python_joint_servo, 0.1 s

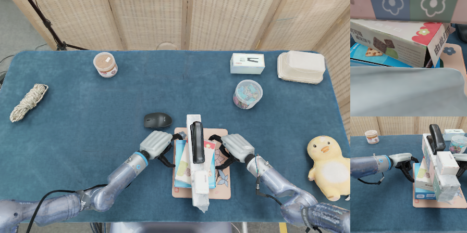R joints 43 -85 1 -71 -83 42 28, 397 -157 24, -22 83 -51, 97 24 -3, 85, tips -33 75 133, -42 144 146, -43 71 94, -50 77 71, -59 81 52. L joints -50 -105 -23 -74 52 32 21, 398 -23 28, -21 -67 -71, 96 -27 -3, 83, tips -12 75 137, -3 144 152, 13 75 101, 26 80 83, 41 83 71. Camera 230 -24 836, 36 1 -93, 2 -100 -1
right.servo_j([0.751, -1.486, 0.025, -1.239, -1.453, 0.736, 0.481])
right.gripper.move(0.085)
right.move_thumb(-0.033, 0.075, 0.133)
right.move_index(-0.042, 0.144, 0.146)
right.move_middle(-0.043, 0.071, 0.094)
right.move_ring(-0.050, 0.077, 0.071)
right.move_little(-0.059, 0.081, 0.052)
left.servo_j([-0.874, -1.836, -0.404, -1.292, 0.910, 0.556, 0.359])
left.gripper.move(0.083)
left.move_thumb(-0.012, 0.075, 0.137)
left.move_index(-0.003, 0.144, 0.152)
left.move_middle(0.013, 0.075, 0.101)
left.move_ring(0.026, 0.080, 0.083)
left.move_little(0.041, 0.083, 0.071)

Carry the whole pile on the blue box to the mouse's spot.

right.servo_j([0.756, -1.493, 0.027, -1.232, -1.473, 0.746, 0.514])
right.gripper.move(0.073)
right.move_thumb(-0.032, 0.079, 0.131)
right.move_index(-0.043, 0.143, 0.146)
left.servo_j([-0.889, -1.838, -0.407, -1.298, 0.894, 0.550, 0.360])
left.gripper.move(0.072)
left.move_thumb(-0.012, 0.078, 0.135)
left.move_index(-0.003, 0.142, 0.153)
